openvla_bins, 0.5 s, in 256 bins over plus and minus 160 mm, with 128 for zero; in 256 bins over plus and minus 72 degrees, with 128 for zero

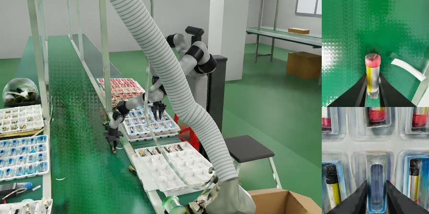R -18 76 2060, 4 99 16, -96 9 -28, 24. L -273 236 1821, -6 95 31, 91 -8 41, 14. Camera 864, 0 -94 -34

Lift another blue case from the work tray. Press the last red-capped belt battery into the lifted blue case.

127 123 126 128 129 128 0 128 121 127 128 128 128 0
